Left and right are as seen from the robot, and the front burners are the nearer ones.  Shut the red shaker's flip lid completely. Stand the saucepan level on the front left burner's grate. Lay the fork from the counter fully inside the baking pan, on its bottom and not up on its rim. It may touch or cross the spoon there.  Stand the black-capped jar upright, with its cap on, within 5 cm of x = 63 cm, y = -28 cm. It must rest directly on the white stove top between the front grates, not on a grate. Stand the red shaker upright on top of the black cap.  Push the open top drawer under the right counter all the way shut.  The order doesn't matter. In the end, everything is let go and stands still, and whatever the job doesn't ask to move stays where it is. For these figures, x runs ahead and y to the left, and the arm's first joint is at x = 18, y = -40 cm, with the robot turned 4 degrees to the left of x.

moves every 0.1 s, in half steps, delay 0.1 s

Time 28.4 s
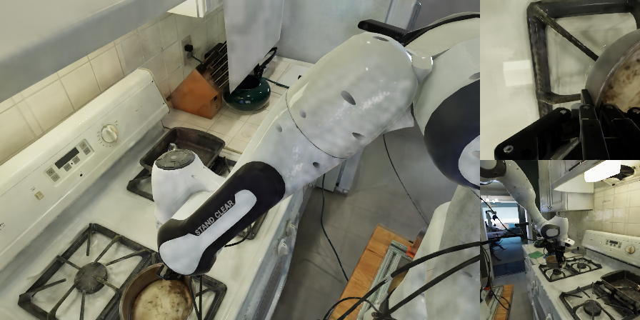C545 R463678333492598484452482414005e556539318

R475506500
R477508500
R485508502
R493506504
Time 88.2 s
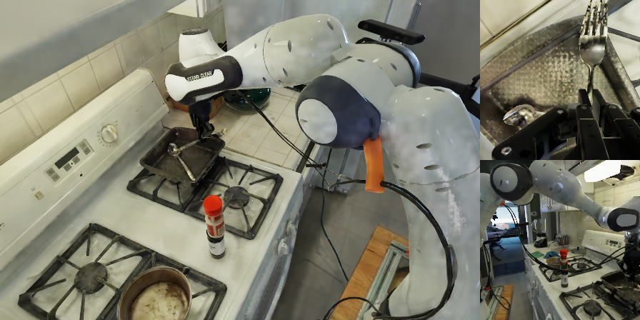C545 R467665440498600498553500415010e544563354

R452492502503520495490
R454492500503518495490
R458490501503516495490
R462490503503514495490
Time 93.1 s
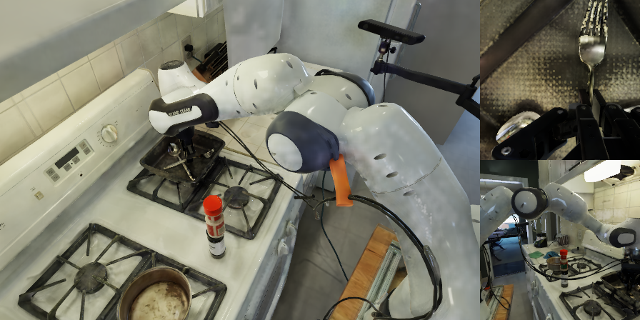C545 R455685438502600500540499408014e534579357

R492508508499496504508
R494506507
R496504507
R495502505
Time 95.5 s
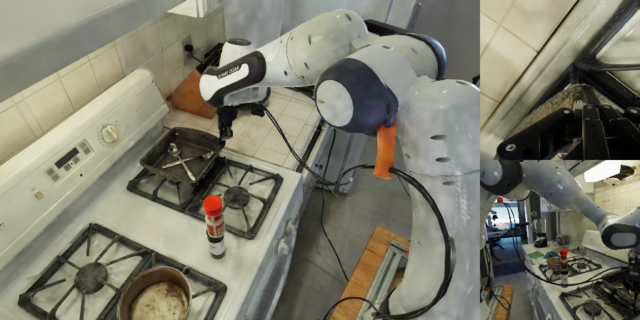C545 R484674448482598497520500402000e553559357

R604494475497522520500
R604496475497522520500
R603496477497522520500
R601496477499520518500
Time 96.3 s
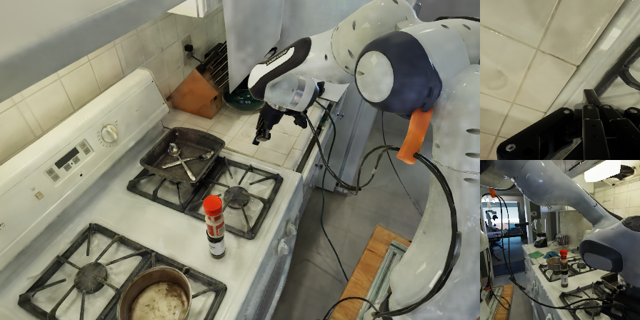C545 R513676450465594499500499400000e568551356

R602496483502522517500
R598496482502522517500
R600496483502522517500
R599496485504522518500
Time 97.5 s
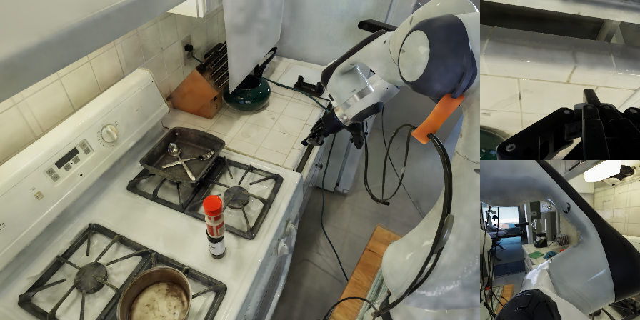C545 R556681455445582518470501405000e585549357

R573546482504516518500
R569560483504514518500
R560572485504512516500
R555576487504512516500
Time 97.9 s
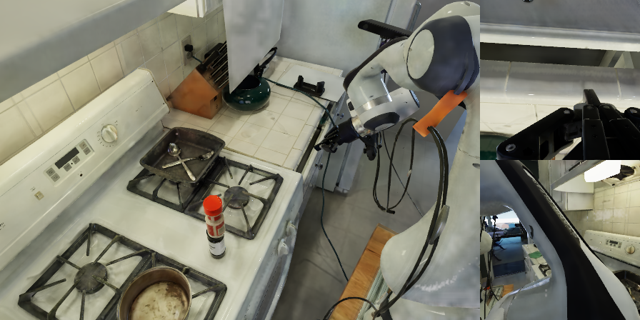C545 R567687454441577524463501407000e591551360

R545578493505510514500
R540580498503510513500
R526580503503508511500
R517578505502508509500
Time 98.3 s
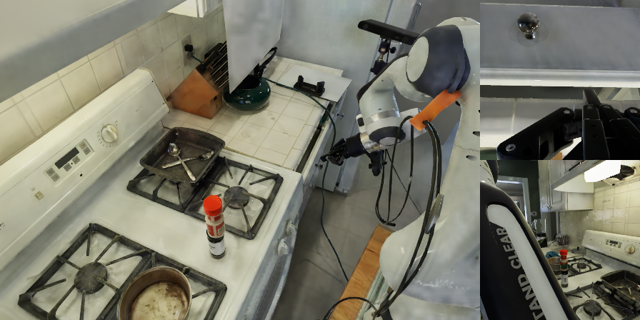C545 R574699453438573528460500408000e595558366

R509558504502506507500
R503550505503504505500
R498540506
R497536505
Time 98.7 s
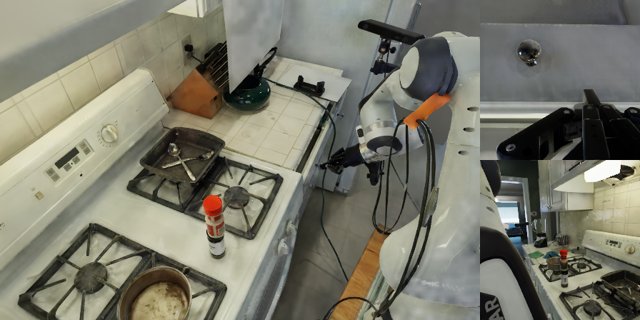C545 R575709453437572529459500409000e597565372

R499530504
R500526500
R502524501
R502520499
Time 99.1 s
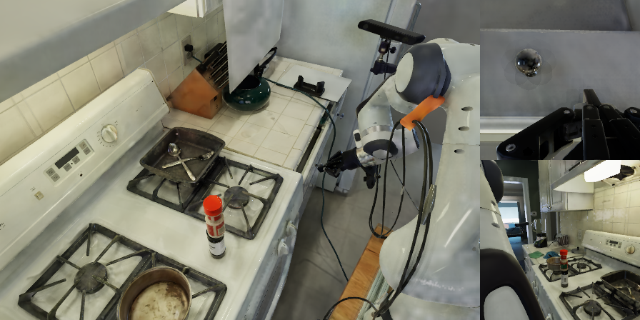C545 R574714454436571529459500409000e597568375

R502520499
R502520499
R503520497
R505514497
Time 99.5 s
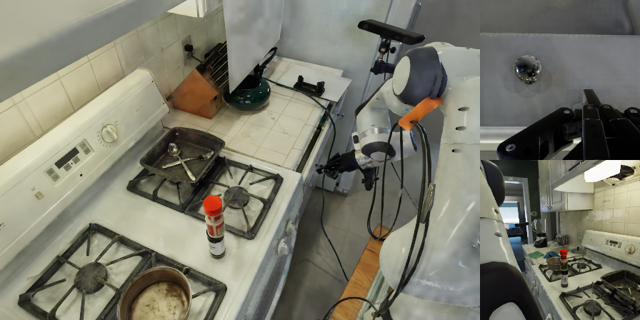C545 R573716455436571529459500409000e597571376

R507510496
R507504496
R507502496
R507500496
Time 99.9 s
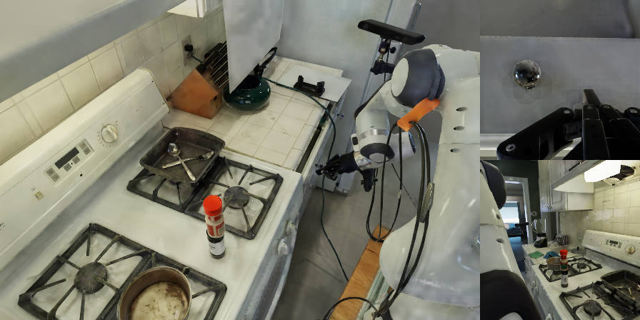C545 R573718455436571529459500409000e597572377

R507500496
R506502493
R506502491
R504502491
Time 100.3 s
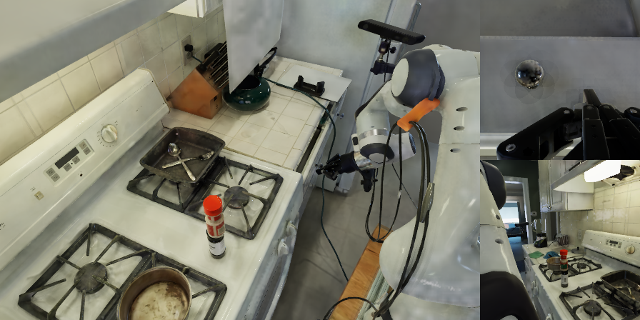C545 R574718455436570530457500409000e598572377

R504500491
R503498495
R503496497
R502496499
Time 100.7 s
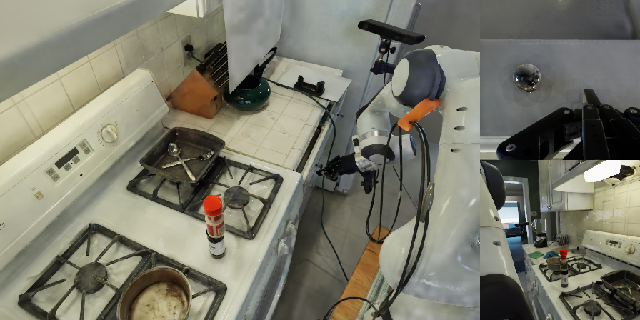C545 R574719454436570530457500410000e598572377

R501496498
R501496498
R500496500
R500494500
R500494500
R498496499
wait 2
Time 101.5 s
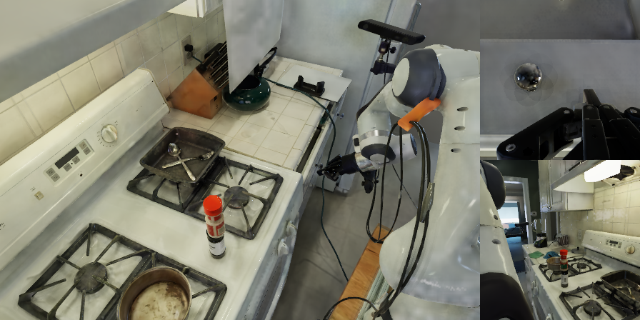C545 R574718454436570531457500410000e598572377

hold
hold
hold
hold
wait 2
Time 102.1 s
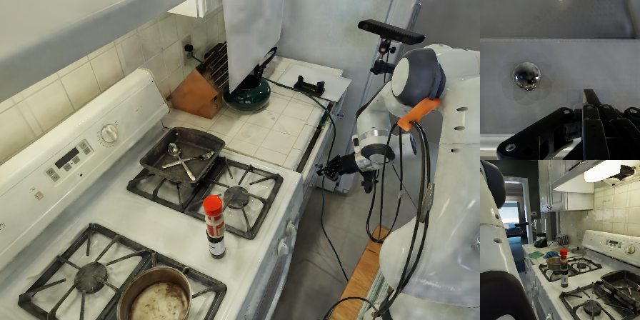C545 R574718454436571530457500409000e597572377

hold
R493500504
R483500508
R477500510
R471500515
R466500520
R460500527
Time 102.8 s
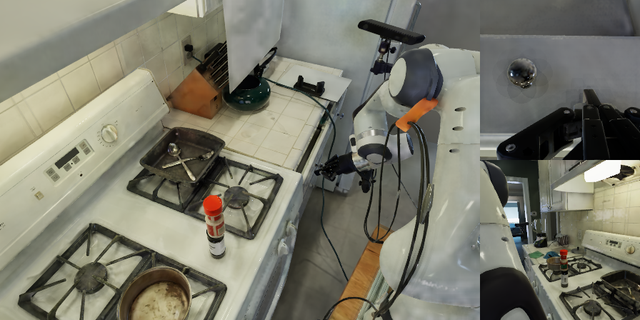C545 R571718454436571530458501409000e596572377

R452500533
R445500537
R433500542499504504500
R424500546498504506500
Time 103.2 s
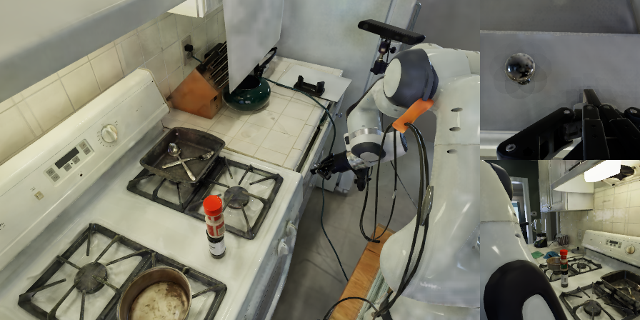C545 R567718456438572530458502409000e593572377

R426500545498504508500
R431502542498502508500
R440506540498502508500
R449510536498502506500
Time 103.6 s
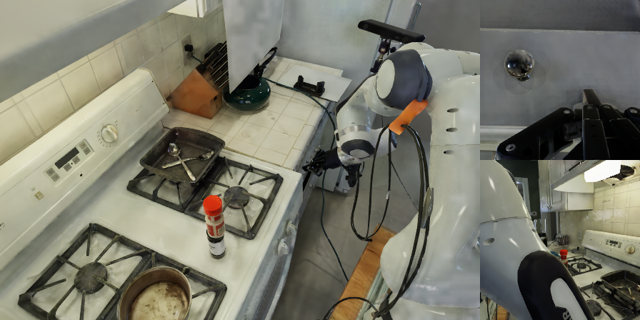C545 R560717459438572530458502409000e590572377

R454512535498504506500
R454512533498504506500
R454512535498504506500
R454512535498504506500
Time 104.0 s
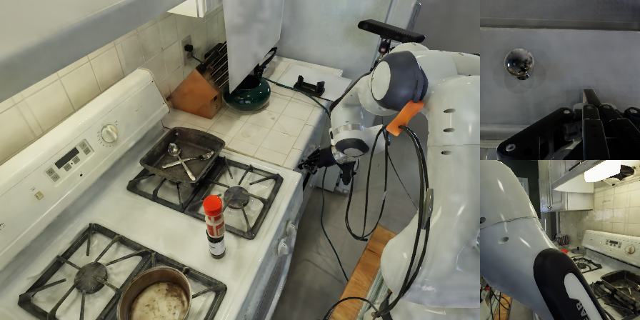C545 R556717461438572530458502409000e588573378

R458512533498504506500
R468512529498504506500
R468510527498504508500
R468510527498502508500
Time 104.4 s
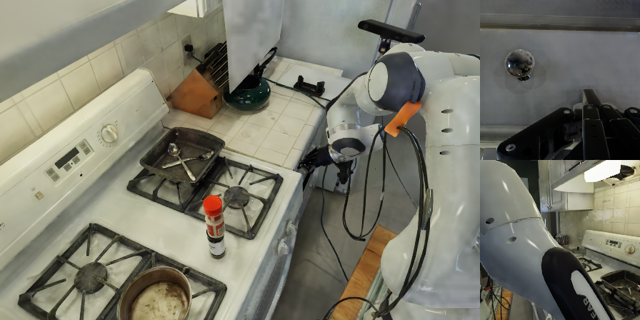C545 R554717462438573530458502409000e587573378

R468510527498502508500
R468510527500502508500
R489504518500502508540
R508498508500502508540
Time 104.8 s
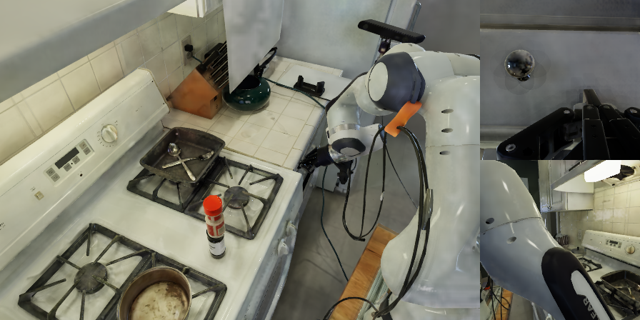C545 R554717462438573530458502409001e587573378

R532492496500502508540
R551486486500502508540
R546484483500500508540
R545480477500498508532
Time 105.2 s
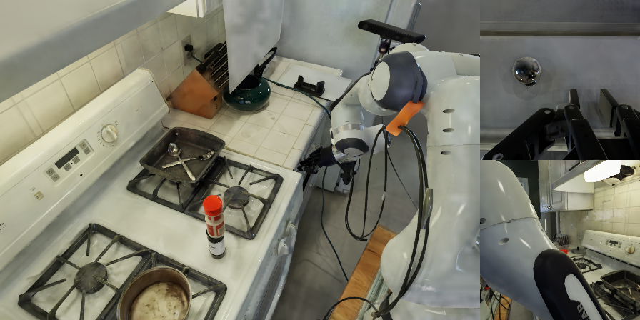C545 R559717462439573531456501410033e588573378

R538478475500496506523
R534478474500494506514
R527480474501494504506
R518484480501494504500
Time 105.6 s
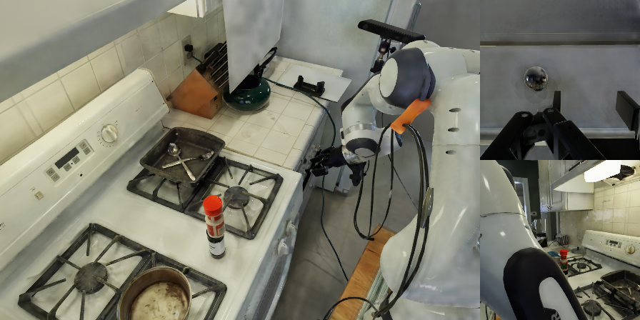C545 R566715460439572532455501411060e591571376

R513486483500494506500
R510488484500494506500
R512488485500494506500
R515488483500494506500
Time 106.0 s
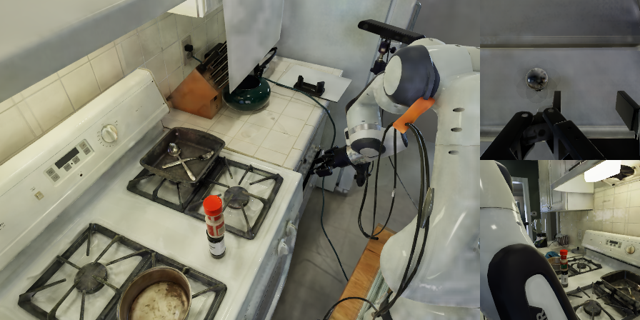C545 R568714458439572532455501411060e592569375

R515488483501494504500
R514488485501494504500
R509490488501494504500
R504490491500494506500
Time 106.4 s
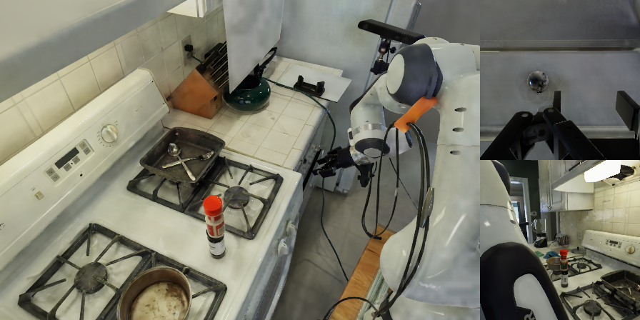C545 R571713457439573531455501411060e593568375

R500492492500494506500
R498494493500494506500
R498494493500496506500
R498494493500496506500
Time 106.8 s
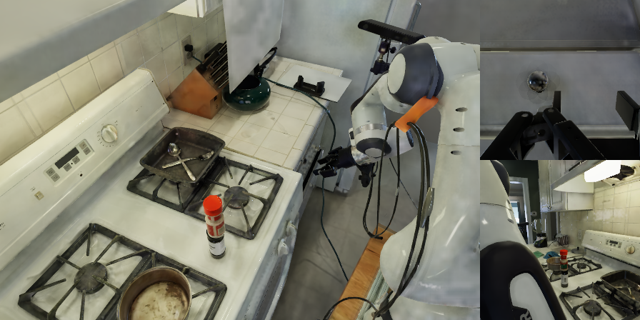C545 R571713456438572531455500411060e594568374

R500494494
R501496496
hold
R496498501
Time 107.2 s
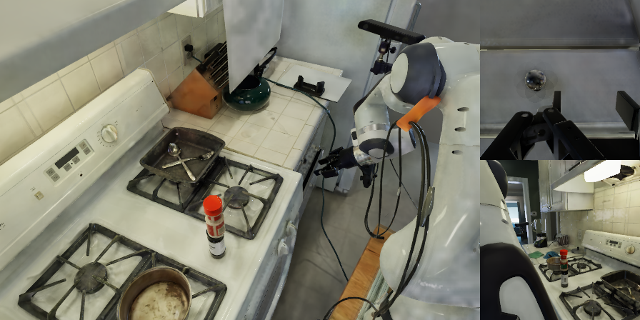C545 R572712455436571530456499410060e595568374

R494500500
R496500501
hold
hold
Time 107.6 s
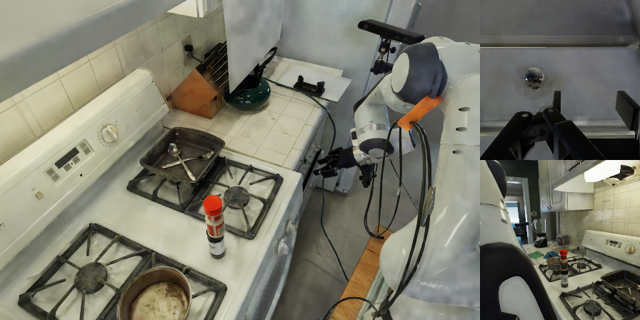C545 R571712455436570530457499410060e595568374

hold
hold
hold
hold
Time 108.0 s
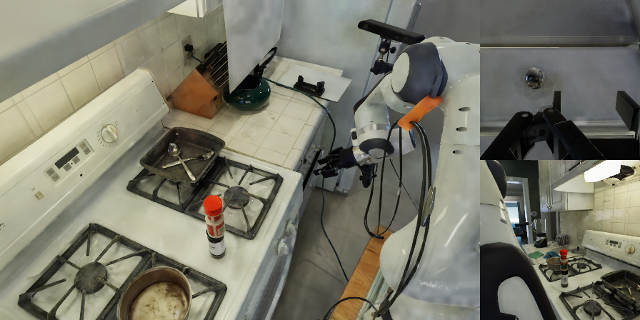C545 R571712455436570530457499410060e595568374

hold
hold
hold
hold
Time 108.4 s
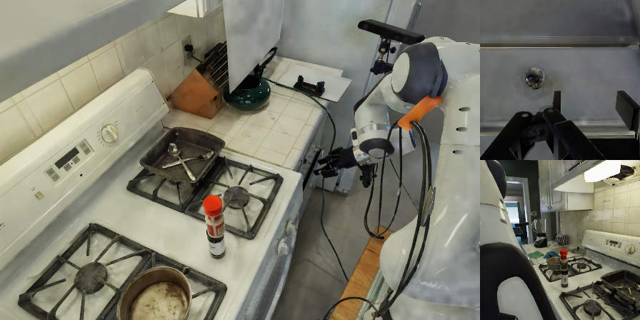C545 R571712455436570530457499410060e595568374

hold
hold
hold
hold
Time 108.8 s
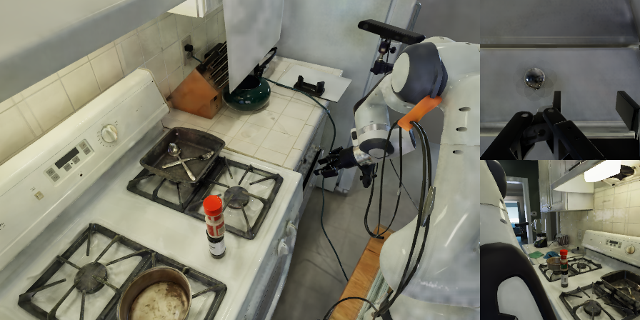C545 R571712455436571530457499410060e595568374

done
